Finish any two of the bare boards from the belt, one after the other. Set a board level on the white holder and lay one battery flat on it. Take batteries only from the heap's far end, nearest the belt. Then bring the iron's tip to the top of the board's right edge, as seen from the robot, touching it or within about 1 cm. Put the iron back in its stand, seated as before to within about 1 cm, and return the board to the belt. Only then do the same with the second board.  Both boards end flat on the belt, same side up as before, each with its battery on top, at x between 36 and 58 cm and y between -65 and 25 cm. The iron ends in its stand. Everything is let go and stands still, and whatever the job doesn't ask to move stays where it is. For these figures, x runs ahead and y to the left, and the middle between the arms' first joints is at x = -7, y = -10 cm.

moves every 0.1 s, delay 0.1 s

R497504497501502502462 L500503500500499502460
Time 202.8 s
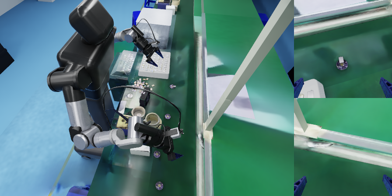C553 R545704324581558505506499400104e429683330 L528704488575555464455503411104e416680530

R495508493501504503462 L500506501501498504460
R490516487502508506476 L500511501502496508460
R485522483503510508494 L501515501502494511460
R484524482503511509500 L500517499502494513469
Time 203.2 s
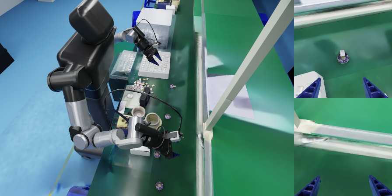C553 R541710320577564499497502400066e429683330 L528708489571564470461500408042e421681530

R484524481503512509500 L498520498503493514486
R484524483503511509500 L494520496503493514500
R485524483503511509500 L491518493502494514500
R485524483503511509500 L489516492503493514500
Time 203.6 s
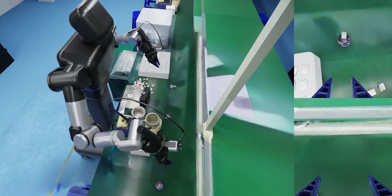C553 R534719312567574489479504402066e429684330 L525717488558579479472495404028e434683530

R484523483503511509500 L487514490503493514500
R484523483504511509500 L484511487502494514500
R485524483504511509500 L483509488503493514500e535492503
R484524482503512509500 L482508487503493514500e536488504
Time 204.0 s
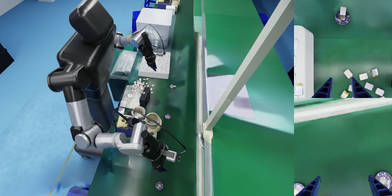C553 R527729305554582483463505407066e431683331 L518722484542590488485494401028e446684529

R484524482503512509500 L481509488503494515500
R484524483503511509500 L480508487503493515500
R485523484503511508500 L481507486503493514500e533481503
R491514491502506505500 L489504494502497508500
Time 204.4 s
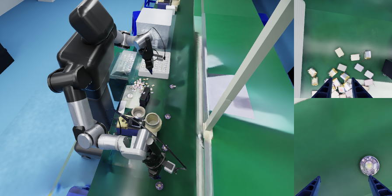C553 R521738297541589478447503415066e435682331 L510726478522597495497496400028e459680529

R492512492502505505500 L491504495502498506500
R491513491502506505500 L488505493501496508500e517488501
R490513490502506505500 L489504494502497507500e517487501
R493509492501505504500 L493503496502497505500
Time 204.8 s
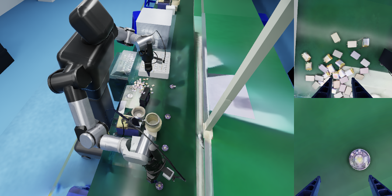C553 R517743294533592478441502419066e437681331 L505727476513599498502498400028e466674530

R495507493501504503500 L493502496501498504500
R496507495501503503500 L494502496500498504500e510488503
R496506496501503502500 L496502497500499503500e511484506
R497504496500502502500 L498501500501499502500
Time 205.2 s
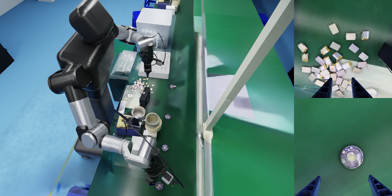C553 R516746292529593478437501422066e439680331 L503728475507600499505499400028e470671530

R497503496500502502500 L497501499
R498503497 L497501499501499502500e508487503
R497504497501502501500 L497501498e511483505
R497504496501502501500 L499501499501499501500
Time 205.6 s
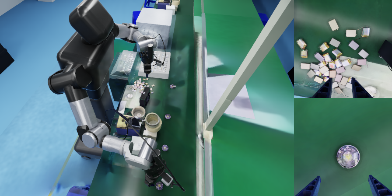C553 R514747291526594478435500424066e440679330 L502729474505600500506500400028e472667531

R499501497 L498501499
Le503495501
Le502495502
hold
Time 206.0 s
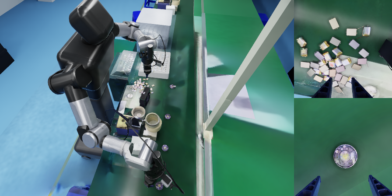C553 R514748290525594478435500424066e441679330 L501729474504600501507500400028e473665531

hold
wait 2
R503506498
R504512496
R505521495 Le506485504
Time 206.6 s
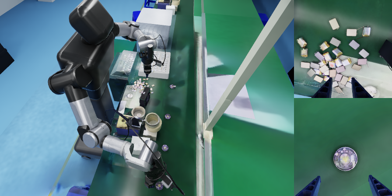C553 R515749289526594478434501425066e443678331 L501729474504600500507500400028e474664532

R507527493 Le508480505
R505523495500500501490
R502518497500501501490
R501515499500500501494
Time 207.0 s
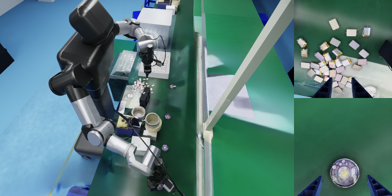C553 R518758286526594477434500425057e448676332 L501729474504600500507500400028e476660533

R500514501 Le507481504
R499508501500500501488 Le508479504
R499503501500500501488
R500501501500500500481
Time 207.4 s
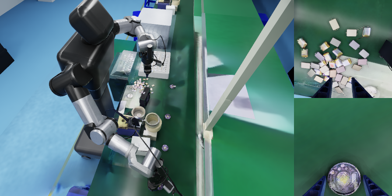C553 R518761286525594478434500425045e450675333 L501729474504600501507500400028e477656534

R500501501500500500486
R499493502500500500489 Le505487502
R499484503500500500490 Le505486502
R499477511499493500490
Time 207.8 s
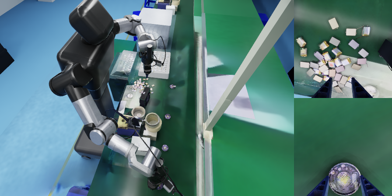C553 R517759287525594478434500425043e448677332 L501729474504600501507500400028e477654534

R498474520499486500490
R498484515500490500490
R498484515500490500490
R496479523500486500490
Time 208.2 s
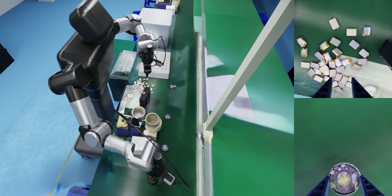C553 R517751294528594482446500416036e441679331 L501729474504600500507500400028e478653534

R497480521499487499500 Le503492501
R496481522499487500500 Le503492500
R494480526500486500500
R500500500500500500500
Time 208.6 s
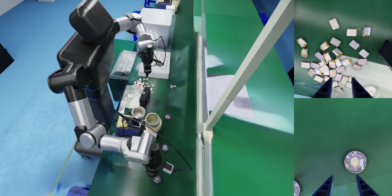C553 R515742304532594488464500407032e437681330 L501729474504600500507500400028e478652534

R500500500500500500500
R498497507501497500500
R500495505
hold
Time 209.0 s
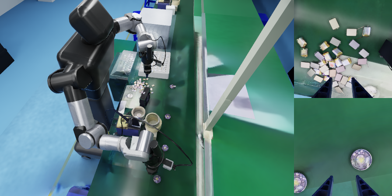C553 R515742304532594488464501407032e436681330 L501729474504600500507500400028e479651534

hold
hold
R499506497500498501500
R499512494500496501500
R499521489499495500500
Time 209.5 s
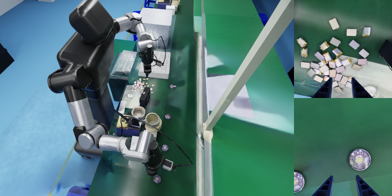C553 R515744303532594489467500406032e436681330 L501729474504600500507500400028e479651534

R499526486499493500500
R496529486500493501500
R497529485500493501500
R498523489500495501523
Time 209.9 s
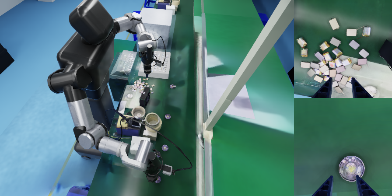C553 R515755297533594492478499402032e437680329 L501729474504600500507500400028e479651534

R498517493500497501523
R500513497500498501514
R500513500 Le502495500
R500508501500500500489 Le502494500
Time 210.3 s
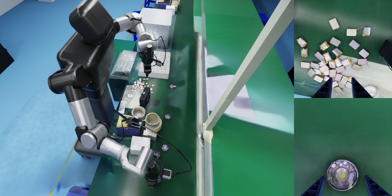C553 R515760295533594493481499402055e439679330 L501729474504600500507500400028e479651534

R499504501500500500488
R500501500500500500481
R501501500500500500487
R500492502500500500490
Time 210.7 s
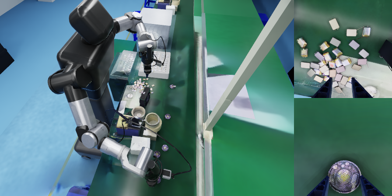C553 R514761295532594493481499402042e439680330 L501729474504600500507500400028e479650534

R500484503500500500490
R498476510500495500490
R495473519500490500490
R495476519500490499490
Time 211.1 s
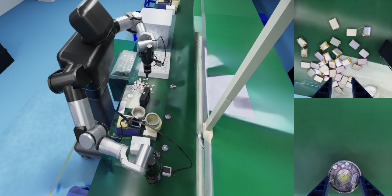C553 R513753299532595495487499401042e435680328 L501729474504600500507500400028e479650534

R495477520500489499490
R494476522500488500490
R494474524499487500490
R496483515499492500490
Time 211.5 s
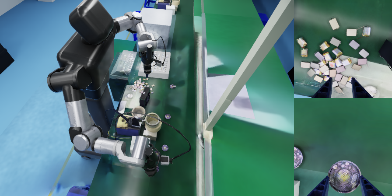C553 R511743308533594501504499400042e430680326 L501729474504600500507500400028e479650534

R495485517500492500490
R492481523500490500490
R492477526500489499490
R492479526500489500490
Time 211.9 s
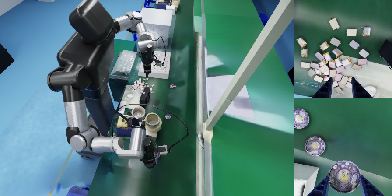C553 R508736317533594505517500402042e427679325 L501729474504600500507500400028e479650534

R492480527500488500490e493490489
R491481528500488500490e492487487
R490483527499489500490
R490485529499489500490
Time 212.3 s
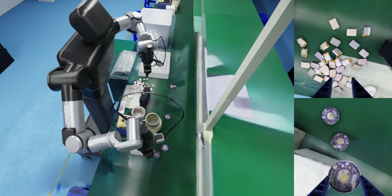C553 R505728328532594511533500406042e424676321 L501729474504600500507500400028e479650534

R490485530500489500490
R489487530500489500490e497483487
R489488530500489500490e497479484
R487490530499488501490
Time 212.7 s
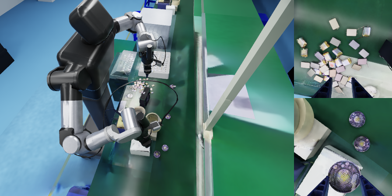C553 R500722341529594516548500412042e423672318 L501729474504600500507500400028e479650534

R489490532500489500490
R489491532500489500490e504487492
R489493533500489500490e505484491
R489494531499489500490
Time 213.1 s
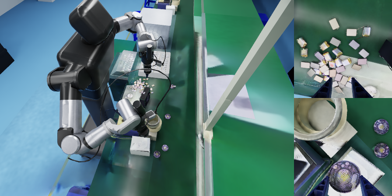C553 R496719354526594520561500421042e425668316 L501729474504600500507500400028e479650534

R488495533500489500490
R488497533500489500490e510492498
R488499534500489500490e512490497
R487500533500489500490
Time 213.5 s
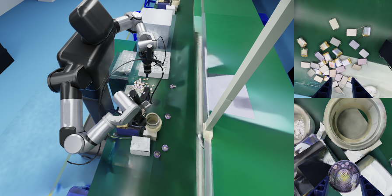C553 R491717367523594524572500431042e429666316 L501729474504600500507500400028e479650534

R487501533500489500490
R488502533500490500490
R488503533500490500490e518497504
R488505532500489500490e519495504
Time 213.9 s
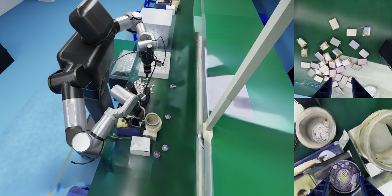C553 R486718381519594527582500442042e435667318 L501729474504600500507500400028e479650534

R488506531500489500490
R488507533500490500490 L501501500
R487509532500490500490 L502502501500499501500
R487510532500490500490e520502512 L503506501499497502500
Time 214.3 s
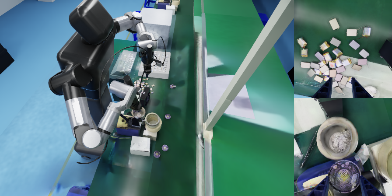C553 R481721394515594530589500455042e442669322 L502729475503600501508500400028e479650534

R488511531500490500490e522500512 L504509501499496502500
R489512530500489500490 L505512502499494504500
R489513530500490501490 L506514502499493505500
R489515530499490501490 L508516503499492505500
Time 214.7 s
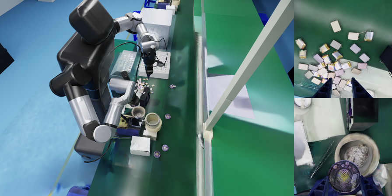C553 R477726407511594532595500469042e449672329 L504733475499600499516499401028e479652533

R489517530499490500490e517506521 L507517504499492505500
R489516528500490500490e516504518 L507516504499492505500
R490517527500490500490 L507516503498492505500
R490519528499490500490 L507517503498491505500
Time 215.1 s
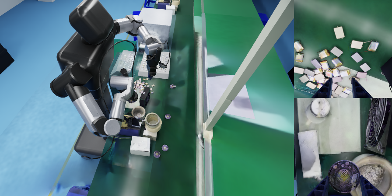C553 R473732419506594533599500483042e455675338 L507740477492600497527499404028e480655532

R490519527499491501490 L507516504499492505500
R491519526500491501490 L507516503499492505500
R492520525500491500490 L508516503499492504500
R495513515500495500490 L505509501499495502500
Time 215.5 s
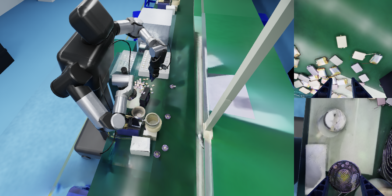C553 R469740430501594534600500497042e457679346 L511746478487599494538499408028e480659530

R496511512499496500490 L503507501499497502500
R497512514499495500490 L503509501499496503500
R495513515500495500490 L504509501499496503500
R498509509500497500490 L503505500500497502500
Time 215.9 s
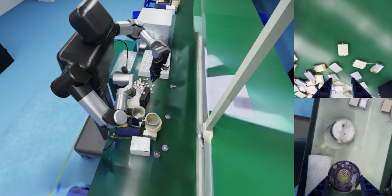C553 R467744435499594534600500502042e458681351 L512749479484598492542500409028e481660528

R497507507500497500490 L502503499
R498507508 L500503500500499501500
R498507507500498500490 L500503500
R498506505500497500490 L500503500499499501500
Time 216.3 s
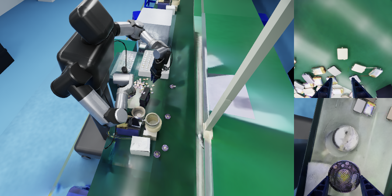C553 R466747439498594534600500506042e458683355 L513750479483598492545500411028e481661527

R499505504 L500503499
R499504504 L500502500
R499503504499499500490 L500502499
R499504504499498500490 L500502499500499501500
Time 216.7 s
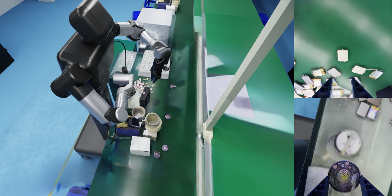C553 R465748440497594534600500508042e459683356 L513751479483598491545500411028e481662527

R499504503 L500502499
R500503501
Re504497500
hold
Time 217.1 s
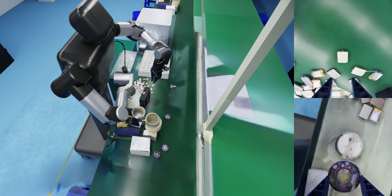C553 R465749441497594534600500510042e459683358 L514751479482598491546500411028e481662526

hold
hold
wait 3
R501504505 L501508500
R501508511 L502516500
